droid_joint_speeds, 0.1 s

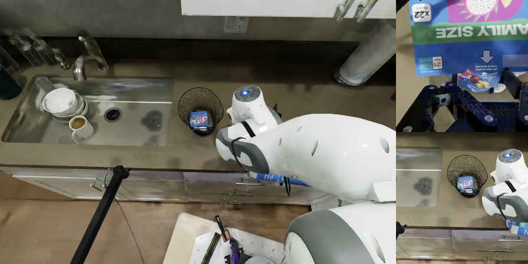R joints 42 2 -19 -144 -17 141 -51, 425 142 33, 2 -21 -98, -100 2 -3, 71. Camera 41 236 813, 45 14 -88, 29 -96 0

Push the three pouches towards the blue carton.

[0.05, 0.12, 0.22, 0.19, 0.06, -0.14, 0.12, 0.20]
